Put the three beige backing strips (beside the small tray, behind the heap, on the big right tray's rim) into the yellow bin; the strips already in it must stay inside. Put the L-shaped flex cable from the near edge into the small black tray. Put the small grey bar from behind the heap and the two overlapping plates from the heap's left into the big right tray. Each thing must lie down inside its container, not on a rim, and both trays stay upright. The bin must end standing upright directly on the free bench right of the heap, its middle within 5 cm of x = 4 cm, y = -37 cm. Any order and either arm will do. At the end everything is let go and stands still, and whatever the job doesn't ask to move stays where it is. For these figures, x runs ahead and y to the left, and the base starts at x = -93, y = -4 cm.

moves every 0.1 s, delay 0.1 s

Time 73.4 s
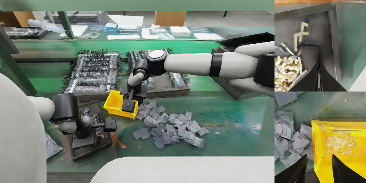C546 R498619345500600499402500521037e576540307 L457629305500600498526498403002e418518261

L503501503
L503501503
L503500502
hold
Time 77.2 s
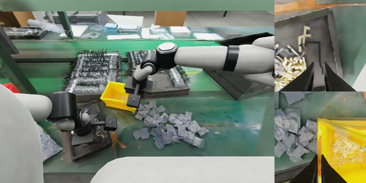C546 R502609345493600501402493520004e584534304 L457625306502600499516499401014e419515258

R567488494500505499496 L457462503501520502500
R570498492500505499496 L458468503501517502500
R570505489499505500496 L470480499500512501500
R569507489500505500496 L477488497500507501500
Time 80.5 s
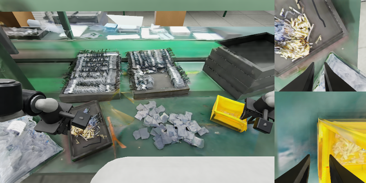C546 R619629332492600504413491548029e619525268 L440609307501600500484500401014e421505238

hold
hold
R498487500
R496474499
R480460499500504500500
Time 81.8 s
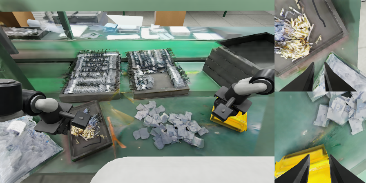C546 R581610328495600503432495573030e617512258 L440609307501600500484500401014e421505238

R430507491499513500534
R430510491498512500521
R430513490498511500500
R429517487497511500500
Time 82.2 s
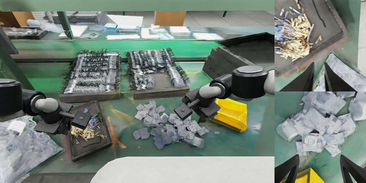C546 R553613326498600505451495587062e613521273 L440609307501600500484500401014e421505238

R428519485496511501500
R429520486497511501500
R431522488498512501500
R441522492498510501500
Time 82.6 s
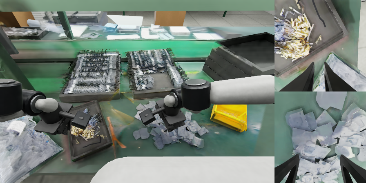C546 R527620321500600501468499595062e600537293 L440609307501600500484500401014e421505238

R447520493499508501500
R467516495499506500500
R478513496500503501500
R491507500
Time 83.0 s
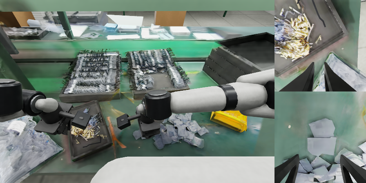C546 R510628318499600499477500597062e584552302 L440609307501600500484500401014e421505238

R499504502
R500500502
R500499502
R500499503
R500499503
R500499502
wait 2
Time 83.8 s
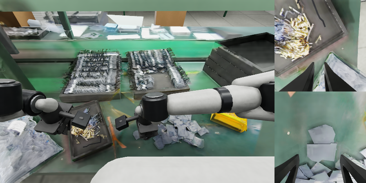C546 R509629318499600499479500598062e583554302 L440609307501600500484500401014e421505238

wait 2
R500502501
R500506502
R499510501
R499512499
R498510498
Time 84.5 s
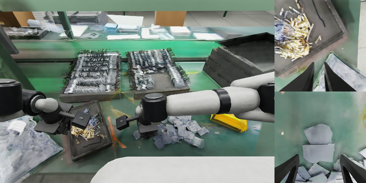C546 R509631319500600501480499598062e582555302 L440609307501600500484500401014e421505238

R499507498
R499505499
R499505498
R499505499
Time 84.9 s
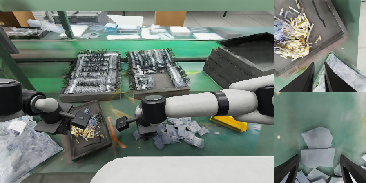C546 R509633320499600500480499598062e582557301 L440609307501600500484500401014e421505238

R500505499
R500505499
R500505499499500499468
R500504499499500499468
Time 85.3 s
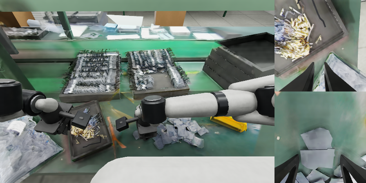C546 R509633320499600501480499598056e582557301 L440609307501600500484500401014e421505238

R502501495498500499480
R502501495498500500485
R502501495498499500484
R502501496498500499484
R501501496
R501502495
R501504495
R501504496
R500500500500500500490
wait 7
R500492500
R500483500
R506476515501501500490
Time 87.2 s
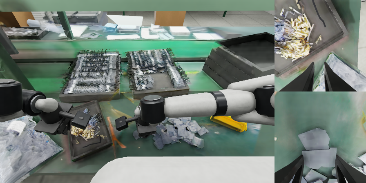C546 R508633320500600501480499598047e582556302 L440609307501600500484500401014e421505238

R512472533503500501490
R521472552505502501490
R526473558506502500490
R529476562506503499490
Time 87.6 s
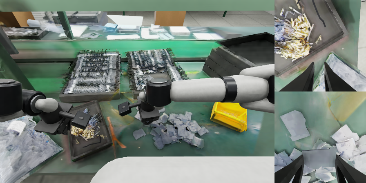C546 R512623333497600505480495598047e585548302 L440609307501600500484500401014e421505238

R529477562506503499490
R528479563506502500490
R527482564506502500490
R529487565506502500490
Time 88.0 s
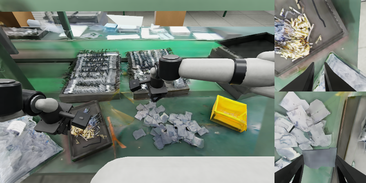C546 R521615357497599512483487598047e588541303 L440609307501600500484500401014e421505238

R527492565506502500490
R524505561506502500490
R518516557506501501490
R510532537503500501490
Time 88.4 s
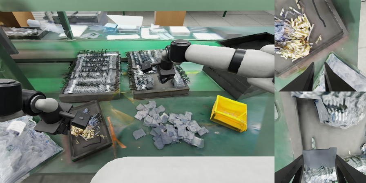C546 R533613385497598521488478597047e585542304 L440609307501600500484500401014e421505238

R505540522
R497532509
R495521504
R497507503
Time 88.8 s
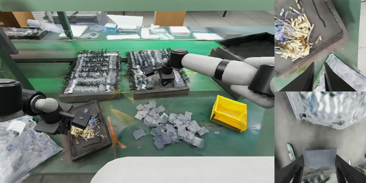C546 R537626392497598521488478597047e579549307 L440609307501600500484500401014e421505238

R498500504
R499498503
R499498503
R499498503
R499498503
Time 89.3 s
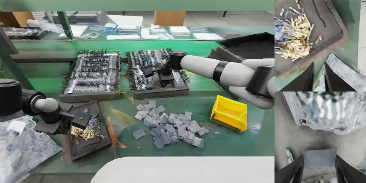C546 R536627392497598522488478597047e578550307 L440609307501600500484500401014e421505238

R499499502
hold
hold
hold
R499500501501500500514
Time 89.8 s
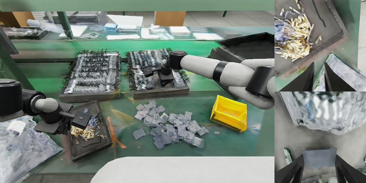C546 R535627393497597523487477596047e578550307 L440609307501600500484500401014e421505238

R500500500501500500512
R500500499500500500510
hold
hold
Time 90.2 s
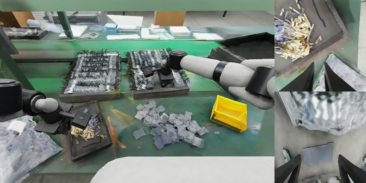C546 R535627393497597524487476596057e578551307 L440609307501600500484500401014e421505238

hold
R498487496
R495475491499498500500
R488470471497495499500
R485468456496493498500
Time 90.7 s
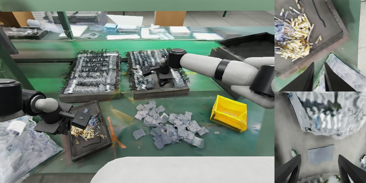C546 R532622389495597523485477596057e580548306 L440609307501600500484500401014e421505238

R479481442495491498500
R478490439494491497500
R479500437493491497500
R477503438494490498500
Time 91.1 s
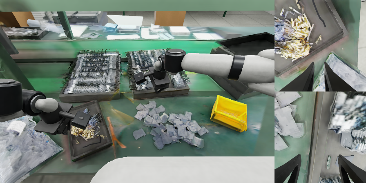C546 R523616370495598517473482595057e587542303 L440609307501600500484500401014e421505238

R476507439494490498500
R476510439494490497500
R475513440494491497500
R471514439495490498500
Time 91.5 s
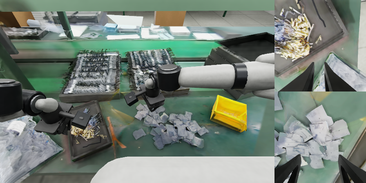C546 R514620342498600508458492591057e587541302 L440609307501600500484500401014e421505238

R472515447496490499500
R476516455496491499500
R484515473498495500500
R489514482499497500500
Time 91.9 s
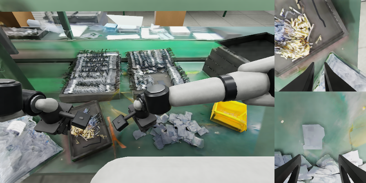C546 R506626323500600501448499586057e582544304 L440609307501600500484500401014e421505238

R495507494
R498503499
R501501503
R501501503
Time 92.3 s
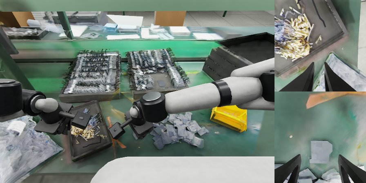C546 R503629318500600499445500584057e580547304 L440609307501600500484500401014e421505238

R501501503
R501501503
R501501502
hold
hold
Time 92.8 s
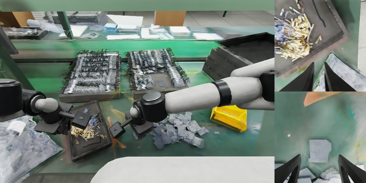C546 R503629318500600500446500584057e580547304 L440609307501600500484500401014e421505238

hold
R498502499
R497505498
R497509498
R499510499
R500509499
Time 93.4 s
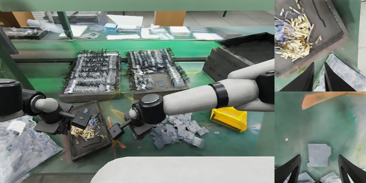C546 R502631318500600501446500584057e579548304 L440609307501600500484500401014e421505238

R499506499
R499504499
R499503500
R499503500
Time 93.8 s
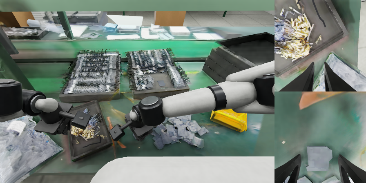C546 R503633318500600501447500585057e579550304 L440609307501600500484500401014e421505238

R499503500
R499502500
R499501500500499501463
R499500500500499501463
R501500497498499500476
R500500497499500500484
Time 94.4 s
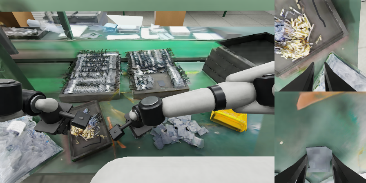C546 R502633319499600502446498584037e579550304 L440609307501600500484500401014e421505238

R500500498499500500484
R501500498499500500484
R501500498
R501501498
R500502498
R500503498
R500500500
R500500500
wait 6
R500492500
R500483500
R508475516502503500490
R516471536504506501490
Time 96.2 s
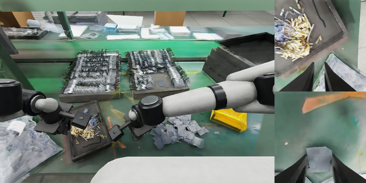C546 R501632317499600500445500584037e579550304 L440609307501600500484500401014e421505238

R528472553505509501490
R532474556505510501490
R535476561505511500490
R534478561505511500490
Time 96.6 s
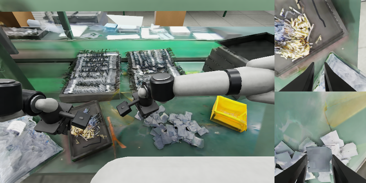C546 R509621338496600507456492589037e586542303 L440609307501600500484500401014e421505238

R533480561505510501490
R532482561505510501490
R533487562505511501490
R532492561505511501490
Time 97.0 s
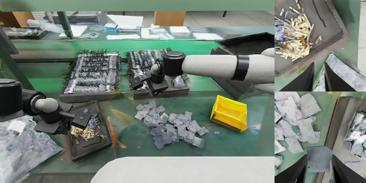C546 R522614364496599516470484594037e588540302 L440609307501600500484500401014e421505238

R528502559505510502490
R522512556505509502490
R514527541504506502490
R507534528503503501490
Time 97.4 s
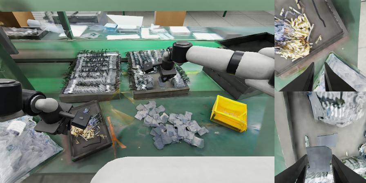C546 R534615386497598521484479596037e585543305 L440609307501600500484500401014e421505238

R498529512
R494521504
R494505505
R496497505
